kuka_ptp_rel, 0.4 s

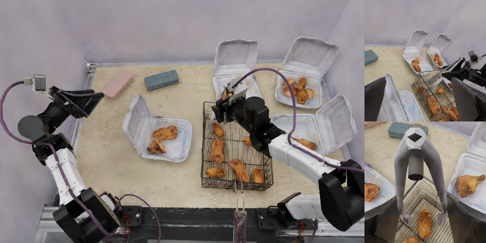R joints 31 76 43 20 -2 1, 362 -82 212, 81 53 -25, 54 -84 -2, 61. L joints 39 61 43 46 74 -63, 292 317 377, 80 -59 13, -54 -62 57, 87. Camera -157 3 986, 50 6 -87, 3 -100 -5

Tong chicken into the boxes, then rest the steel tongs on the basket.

R: PTP_REL {A1 0.03, A2 0.86, A3 -0.98, A4 1.82, A5 0.04, A6 0.02}
R: GRIP(58.0)
L: GRIP(88.0)
